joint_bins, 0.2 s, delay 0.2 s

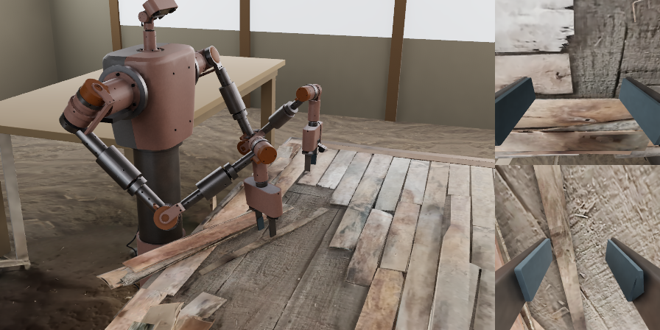R joints 138 -91 -122 -81 31 114 -19, 438 -111 49, 7 13 -99, 85 -52 -1, 50. L joints -114 -86 103 -110 -14 133 -19, 447 403 89, -2 -2 -100, -2 -100 2, 78. Camera 943 -1679 864, -32 88 -34, 94 34 0

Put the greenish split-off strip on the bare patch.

135 123 119 141 132 126 127 159 128 128 128 128 128 128 128 255
